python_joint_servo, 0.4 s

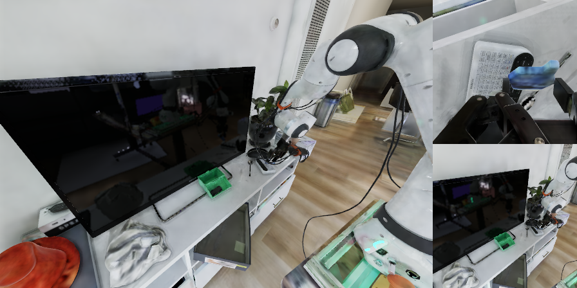R joints 14 38 -24 -125 83 149 -78, 526 -78 100, 22 29 -93, 2 95 31, 54. Camera 49 577 684, 74 -40 -54, -47 -88 2
arm.servo_j([0.242, 0.659, -0.421, -2.180, 1.454, 2.592, -1.360])
arm.gripper.move(0.054)

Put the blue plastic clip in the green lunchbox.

arm.servo_j([0.366, 0.628, -0.435, -2.169, 1.279, 2.590, -1.110])
arm.gripper.move(0.014)
